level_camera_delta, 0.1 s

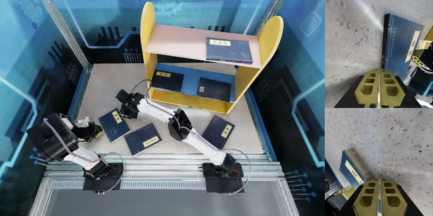R -233 837 420, -46 89 4, 89 46 -9, 0. L -360 838 329, 51 78 37, 63 -63 45, 0. Camera 849, 0 86 50, 100 1 0

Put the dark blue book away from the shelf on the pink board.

R496499497498499502500 L500502497498500501500
